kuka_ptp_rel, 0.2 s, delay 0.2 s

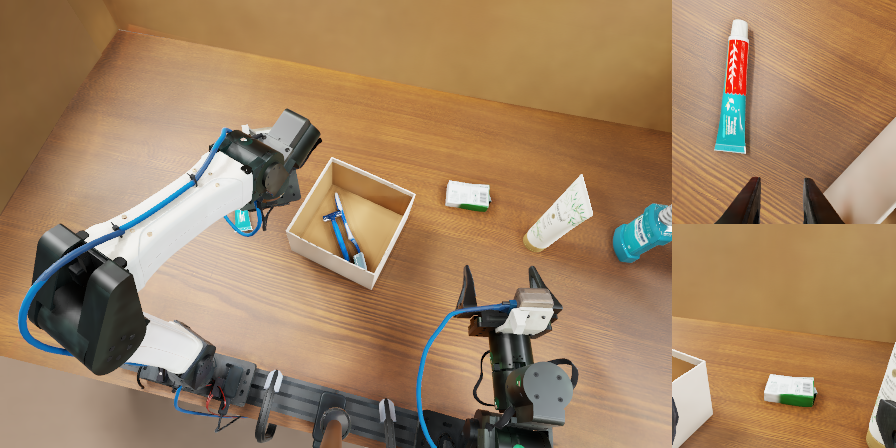R joints 6 2 1 0 -6 -3, 242 -207 195, 98 20 -2, 20 -98 5, 97. L joints -20 87 66 -55 -23 -44, 318 205 143, 34 28 -90, 49 -87 -8, 22. Camera -19 -14 832, 40 11 -91, 25 -97 0

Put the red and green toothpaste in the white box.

L: PTP_REL {A1 3.53, A2 -1.62, A3 -3.25, A4 3.59, A5 1.83, A6 3.91}
L: GRIP(22.8)
